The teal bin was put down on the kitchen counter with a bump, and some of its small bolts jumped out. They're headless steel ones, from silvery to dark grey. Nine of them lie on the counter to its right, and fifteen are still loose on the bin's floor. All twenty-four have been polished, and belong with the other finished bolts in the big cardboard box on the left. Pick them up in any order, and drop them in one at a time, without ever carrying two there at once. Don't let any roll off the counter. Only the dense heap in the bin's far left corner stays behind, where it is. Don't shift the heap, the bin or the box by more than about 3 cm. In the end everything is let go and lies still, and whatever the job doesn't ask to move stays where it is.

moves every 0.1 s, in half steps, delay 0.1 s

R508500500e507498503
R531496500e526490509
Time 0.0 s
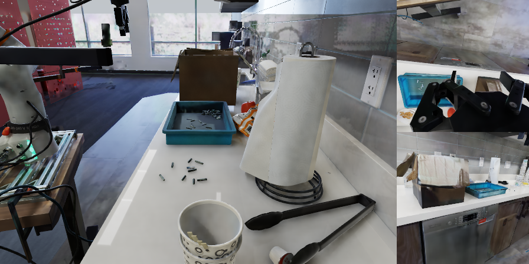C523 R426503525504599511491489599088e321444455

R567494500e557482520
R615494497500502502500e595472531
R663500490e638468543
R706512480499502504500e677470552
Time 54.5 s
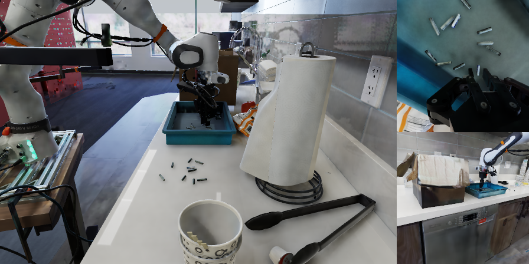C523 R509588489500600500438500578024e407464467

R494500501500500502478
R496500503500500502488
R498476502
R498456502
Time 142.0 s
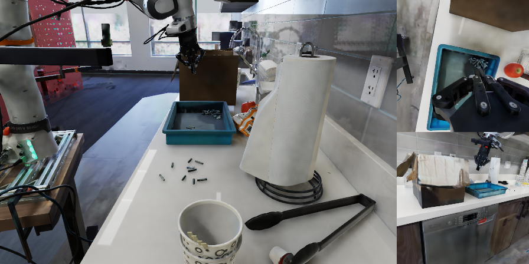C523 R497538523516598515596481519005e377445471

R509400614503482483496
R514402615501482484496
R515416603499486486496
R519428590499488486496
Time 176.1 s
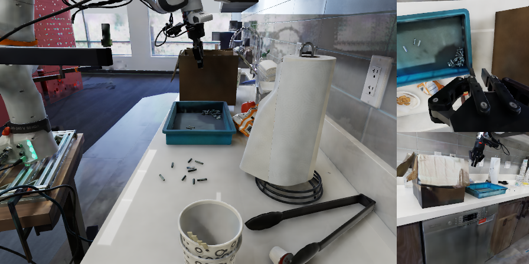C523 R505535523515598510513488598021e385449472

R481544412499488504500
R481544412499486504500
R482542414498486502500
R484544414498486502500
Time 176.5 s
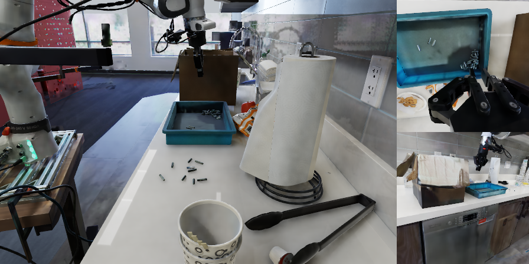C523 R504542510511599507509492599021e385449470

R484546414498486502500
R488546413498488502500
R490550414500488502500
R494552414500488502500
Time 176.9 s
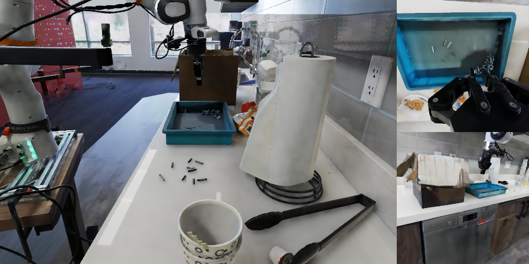C523 R503548497507600504504495600021e386449467

R496556415500488502500
R499560419500488500500
R501562420500488500500
R502564422500488500500
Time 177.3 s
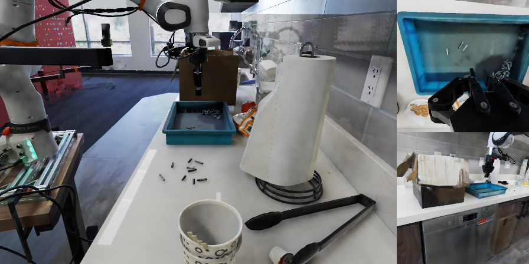C523 R502555484503600502500498600021e388450465

R502568424500488500500
R501570431500490498500
R503568438500490498500
R501556451500492498500
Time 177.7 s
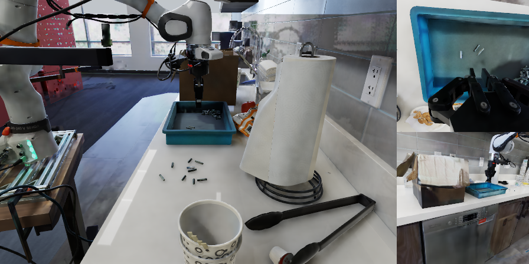C523 R502565473500600501497499600021e392452464

R501550463499492496500
R503542473499494496500
R502538479501494494500
R501534484501494494500
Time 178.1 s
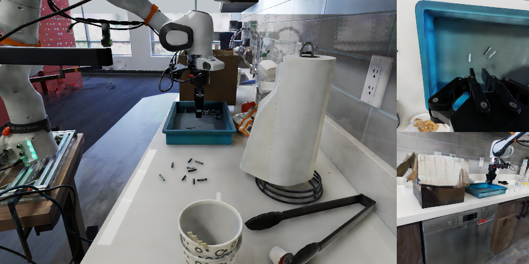C523 R502572468498600500495500600021e395454463

R501530484501494494500
R499526484501494496500
R501524484501494496500
R501522482501496496500
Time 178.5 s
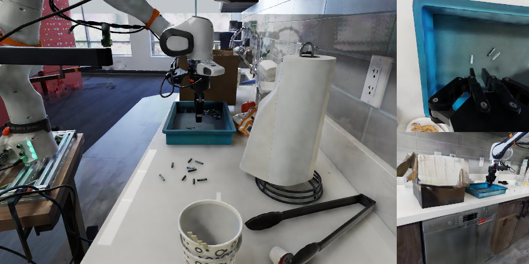C523 R502576467498600500494500600021e397455463

R503522483501496494500
R503516485501496494500
R502512487501496494500
R502508489501496494500
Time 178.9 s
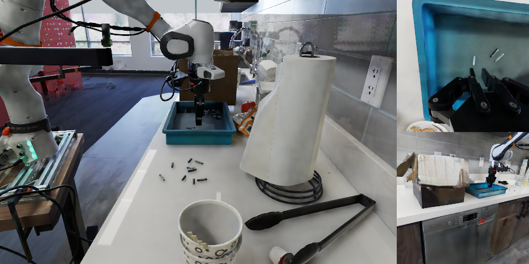C523 R502578466497600499494500600021e398456463

R502504489501496494500
R502504489501496494500
R500504490501496494500
R499504492501496496500
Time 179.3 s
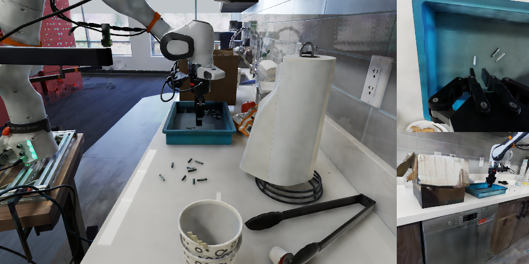C523 R503578466498600499493500600021e398456463

R495502495
R496498499
R496496503
R497494505
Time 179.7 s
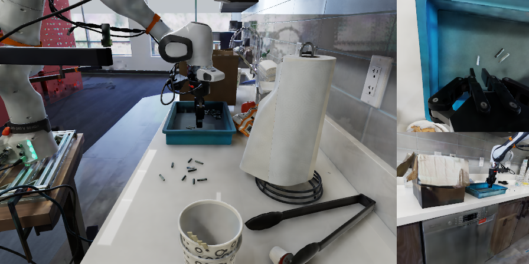C523 R503580465500600499492501600021e398456462

R497494505
R497494505
R496494503
R496496501
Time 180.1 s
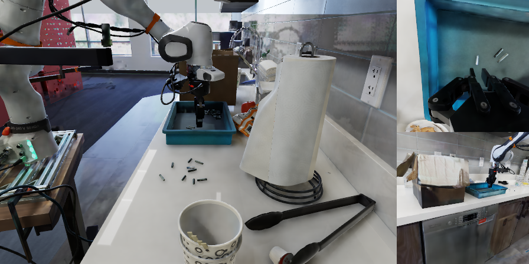C523 R503579465500600500491500600021e398456462

R496498501
hold
hold
hold
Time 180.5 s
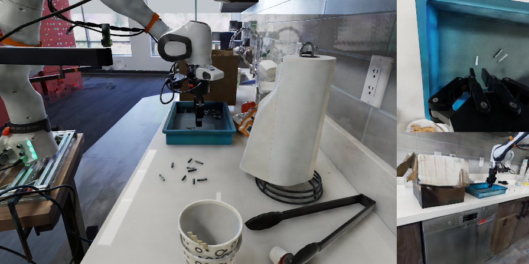C523 R502579465500600500491500600021e397456462

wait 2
R491520504500504500500
R481540506
R481548506
R487550505
R499542504
R507534503
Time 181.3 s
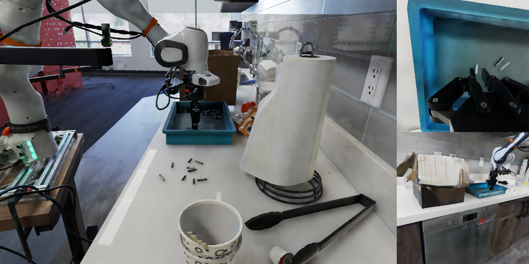C523 R498584465499600500491500600021e398456462

R511528504
R513522504
R513518504
R513516504
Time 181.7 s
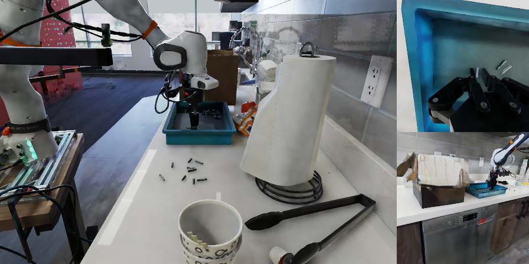C523 R498586465499600500491500600021e398456462

R513514504
R513514504
R511510504500504500480
R511504502500502500480
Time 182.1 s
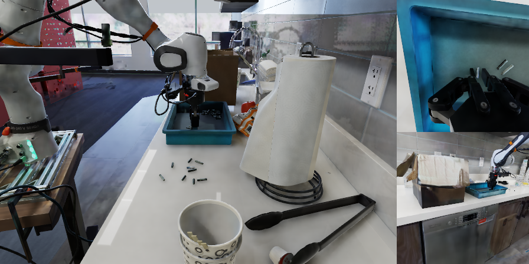C523 R498587466500600500493500600019e399457462

R509504502500502500483
R506502499500500500493
R504484499
R502466500
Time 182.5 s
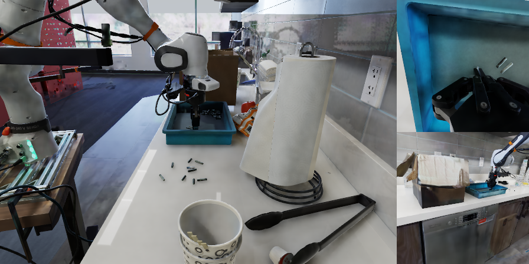C523 R499587466500600500494500600005e399457462

R501430516
R498400533502500500496
R489374563502500500496
R483358585504498499496
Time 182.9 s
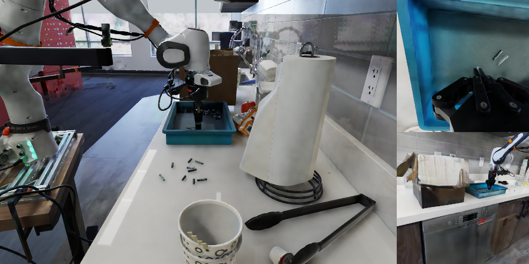C523 R502582468502600500494500600005e398456463

R477360604506498497496
R474368613506498497496
R473380615507498495496
R473390615507498495496
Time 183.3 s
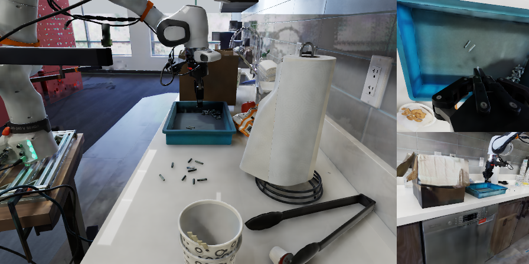C523 R504564484506600503493497600005e391451465

R475398617507498495496
R475402617507498495496
R477404618509498494496
R477404618509496492496
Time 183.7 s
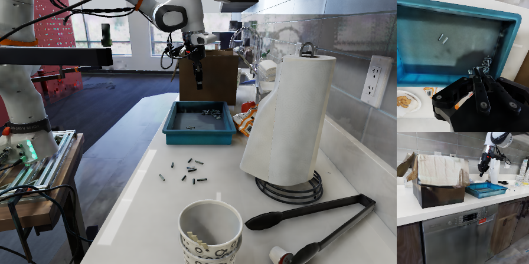C523 R504551504512599508492493599005e386449468

R479404616509496492496
R479404616507498493496
R481404615507498493496
R481404615506498491496
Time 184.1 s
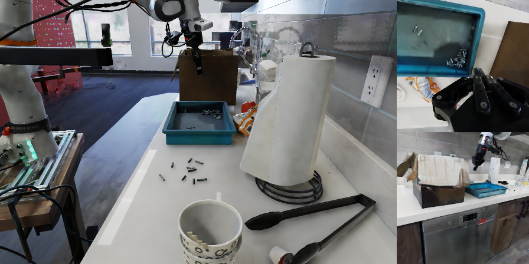C523 R504539524518597514490487599005e383448471

R483406615506496491496
R486408612506496491496
R490408612504498491496
R494412611502498491496
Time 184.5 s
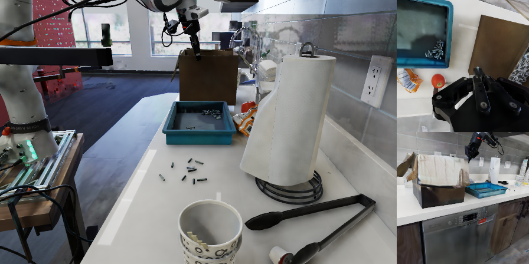C523 R502526544524595521487481597005e382448474

R499428602500498492496
R501442591499498492496
R504458575497498494496
R505470572497500496496
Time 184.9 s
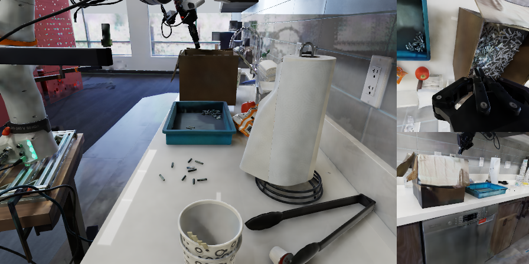C523 R502516562529592526485478596005e383449478

R506476566495500497496
R506480562495500497496
R503484550
R503486540
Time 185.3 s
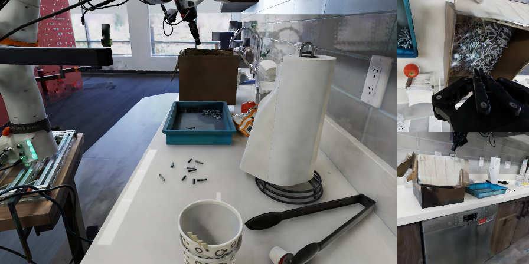C523 R502513573531591528485476596005e386452482

R503488528494500499496
R502490520494500499496
R501490514494500499496
R500492510494500499496
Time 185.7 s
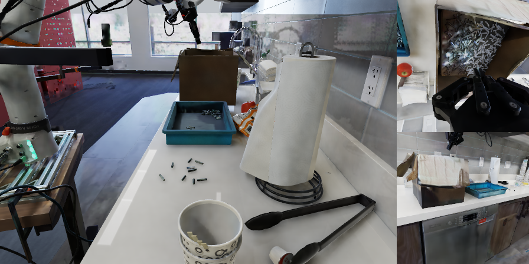C523 R503512580532590528484475596005e389455485

R498490509494500499496
R498490509493500497496
R498490509493500497496
R496490503492500500496
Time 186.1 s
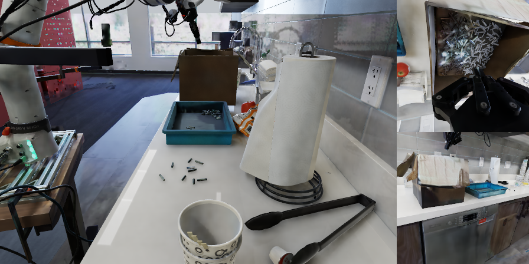C523 R503512583532590529484475596005e390456486

R497492496492500500496
R499492492492500500496
R498492488492500500496
R497492486492500500496
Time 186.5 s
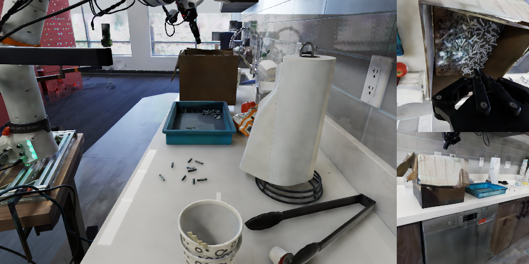C523 R503512585533590529484475595005e390457487

R495492487492500500496
R496492489
R495494493
R497496494
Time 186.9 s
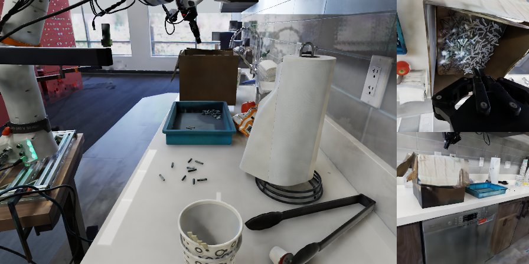C523 R503512584533591527484478596005e390457487

R497498496
R497500496
hold
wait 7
R498500490498496500540
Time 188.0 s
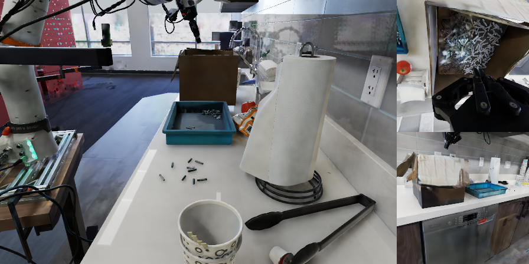C523 R503511583533591526484478596005e390457488

R497500482496492501540
R495500454492488501540
R494500424491484504531
R494502401489482504522
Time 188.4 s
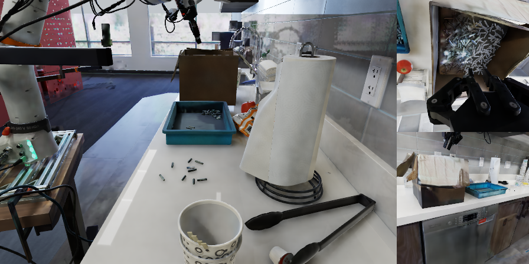C523 R503511581532591525482481596031e390456487

R490504390491482506513
R484506395491482506500
R479516398493480505500
R478524402491478506500
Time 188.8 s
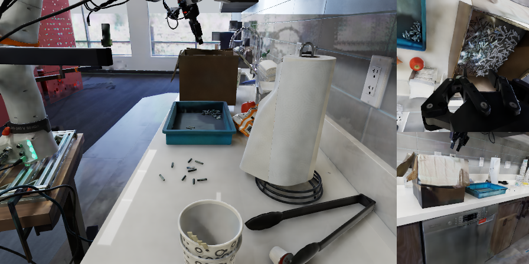C523 R504512566529593521476486596049e387453481

R476530407493478505500
R479540408493478505500
R479548412493478505500
R483552418493478505500
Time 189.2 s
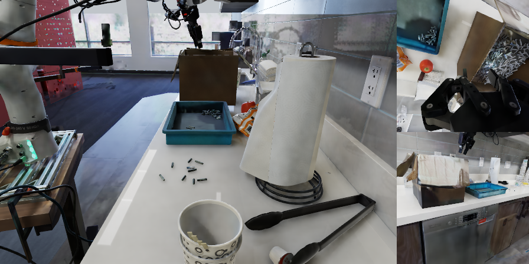C523 R502516552525595517468491594049e384449477

R485554421493476505500
R488554423495476505500
R490554425495476505500
R492552424495476505500
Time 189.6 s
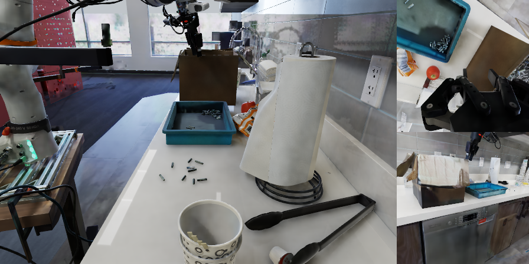C523 R501525540520597513459496591049e382448474

R494552426494476503500
R495550428496476503500
R495552428496476503500
R495552428498476502500
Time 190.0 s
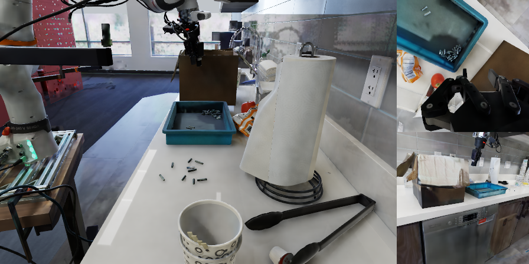C523 R500534527515599509451499587049e382448472

R497550431498476502500
R499550431498476502500
R501550431498476502500
R504550432500476502500
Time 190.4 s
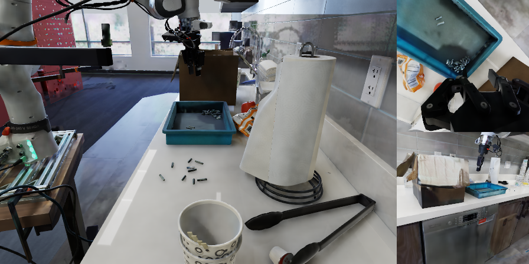C523 R498542515509599506442501581049e383448470

R506554432500478500500
R508558433500478500500
R509560437500478500500
R511564439500478500500
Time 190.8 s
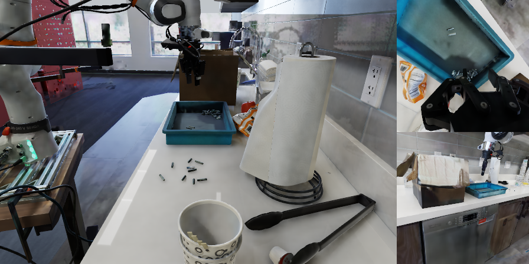C523 R496550504505600503435501576049e384448468

R515568438500480500500
R517570440500480500500
R520576441500482500500
R520576445500482498500
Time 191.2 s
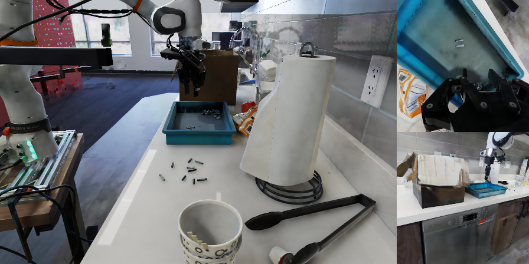C523 R495559493501600502429500570049e386449466

R522572453500484498500
R522560463499486496500
R522552476499488496500
R524546485499488496500
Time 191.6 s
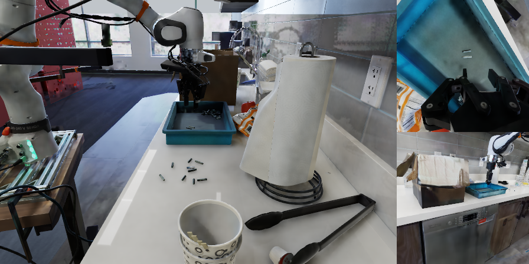C523 R495569486499600500425499566049e390451465

R522540490501490496500
R523536494501490494500
R525532491501492494500
R523528492501492494500
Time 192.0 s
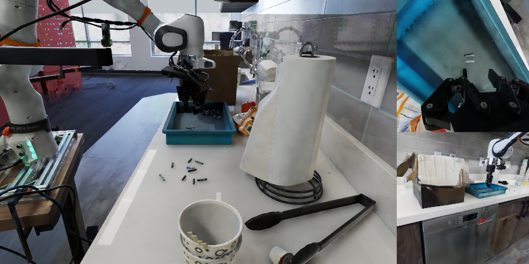C523 R494574484498600500423499564049e392452465

R523528494501492494500
R523526494501492494500
R523526494503494493500
R524520496503494493500
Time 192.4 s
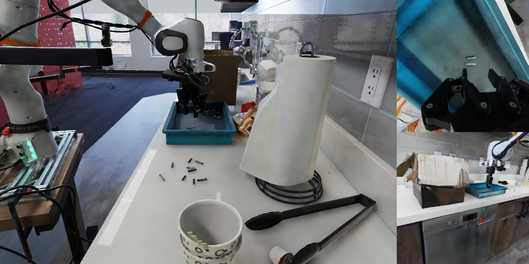C523 R494577483497600499422499563049e393453465

R524516496503494493500
R524510498503494493500
R522508500503496493500
R522508500503496493500
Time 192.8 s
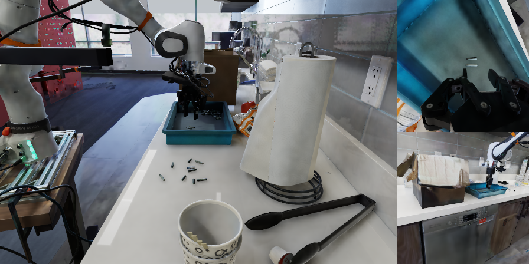C523 R494578483497600499422499563049e394453465

R522508500503496493500
R518508501501496496500
R513506502
R509504502
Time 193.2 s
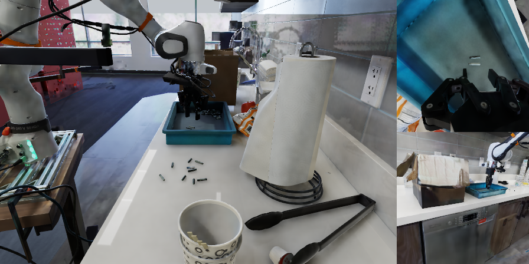C523 R496579482500600499421500562049e394454465

R507500503
R507498503
R505496503
R505496503
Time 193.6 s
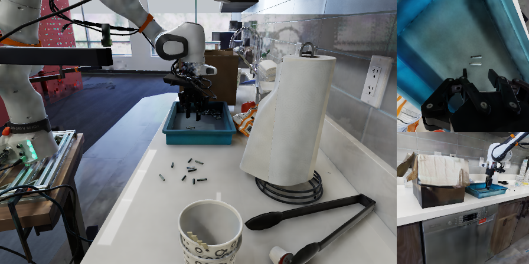C523 R497579482500600500421500561049e395454465

hold
hold
hold
R496500499
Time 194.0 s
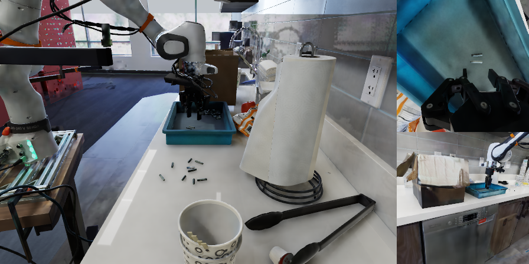C523 R498579483501600500421501561049e395454465

R496500499
R496500499
R496498499
R496498499
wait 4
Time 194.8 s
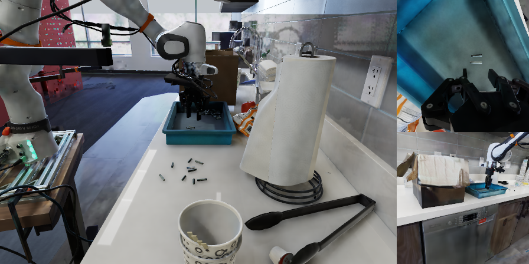C523 R497579483500600500421500561049e396454465

R493512495
R488522490
R484530489
R483534487
R486530490502502498500
R493528493
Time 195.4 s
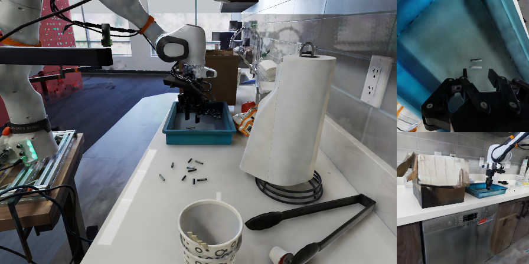C523 R496582481498600499421499561049e396455464

R498526498
R498526500501500494500
R498526502501500494500
R500526502501500494500
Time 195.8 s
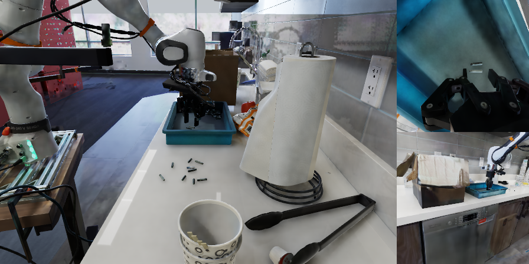C523 R495585480497600499421498562049e397455464

R500520502501500494500
R500514502501500494500
R500510502501500494500
R500508502501500494500
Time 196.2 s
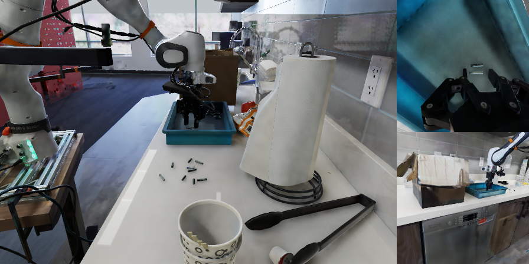C523 R495586481497600499421498562049e398456464

R500508502501500494500
R498506500
R496504501
hold
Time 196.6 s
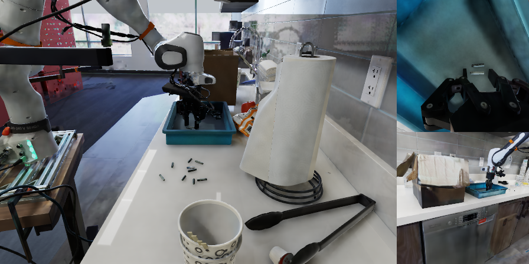C523 R495588481500600500421500562049e398456464

hold
R500494500
R500494500
R500494500
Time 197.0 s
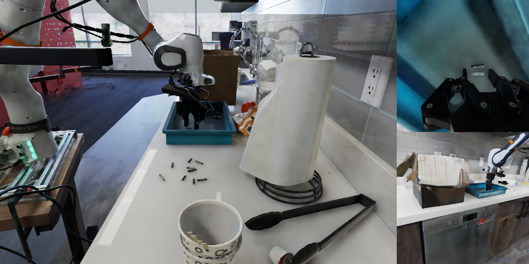C523 R495588481500600500421500562049e398456464

R500494500
R498494500500500500460
R498496500500500500460
R498498498500500500460
R496500499500500502465
